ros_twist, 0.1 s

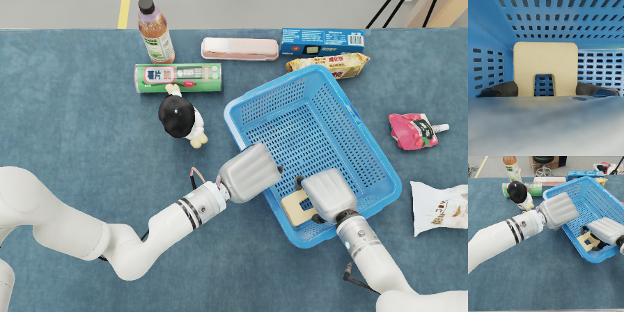R 290 -186 21, -11 25 -96, 89 45 1, 55, tips -12 90 127, -27 140 144, -30 80 95, -44 83 74, -59 83 63. L 334 -72 95, 13 -24 -96, 44 -85 27, 15, tips -3 99 112, 16 119 144, 25 82 91, 38 85 75, 54 87 61. Camera 167 -4 841, 27 -2 -96, 0 -100 2

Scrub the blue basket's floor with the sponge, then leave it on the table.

right_twist: {linear: {x: 0.008, y: -0.022, z: 0.000}, angular: {x: -0.04, y: 0.01, z: 0.34}}
right_gripper: {position: 0.007}
right_thumb: {thumb_x: 0.000, thumb_y: 0.000, thumb_z: 0.000}
right_index: {index_x: 0.000, index_y: 0.000, index_z: 0.000}
right_middle: {middle_x: 0.000, middle_y: 0.000, middle_z: 0.000}
right_ring: {ring_x: 0.000, ring_y: 0.000, ring_z: 0.000}
right_little: {little_x: 0.000, little_y: 0.000, little_z: 0.000}
left_twist: {linear: {x: 0.000, y: 0.000, z: 0.000}, angular: {x: 0.00, y: 0.00, z: 0.00}}
left_gripper: {position: 0.000}
left_thumb: {thumb_x: 0.000, thumb_y: 0.000, thumb_z: 0.000}
left_index: {index_x: 0.000, index_y: 0.000, index_z: 0.000}
left_middle: {middle_x: 0.000, middle_y: 0.000, middle_z: 0.000}
left_ring: {ring_x: 0.000, ring_y: 0.000, ring_z: 0.000}
left_little: {little_x: 0.000, little_y: 0.000, little_z: 0.000}
